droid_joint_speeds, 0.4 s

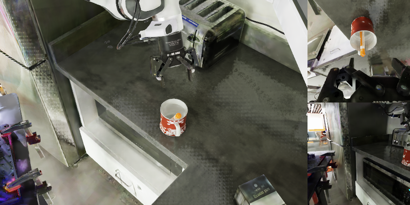R joints 28 43 -33 -85 -10 120 103, 704 -73 184, -4 -50 -87, 99 -11 2, 88. Camera 354 -712 963, 25 59 -77, 92 -39 0

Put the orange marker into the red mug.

[0.01, 0.01, -0.02, 0.01, 0.02, -0.01, -0.02, 0.00]
